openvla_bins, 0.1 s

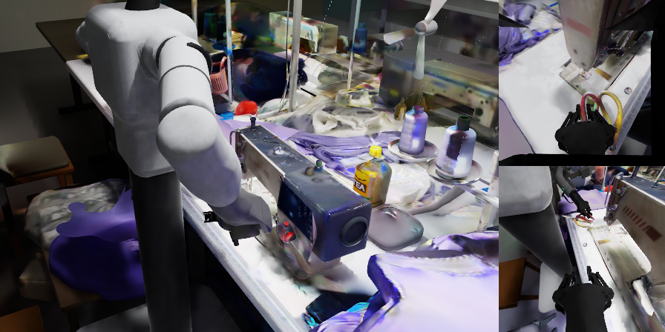R -80 120 1200, -26 6 96, 95 -14 26, 26. L -115 13 1513, 74 66 13, -26 46 -85, 15. Camera 795, 0 -88 -48

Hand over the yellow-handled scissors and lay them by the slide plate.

129 127 128 129 129 129 95 135 125 136 129 112 118 0
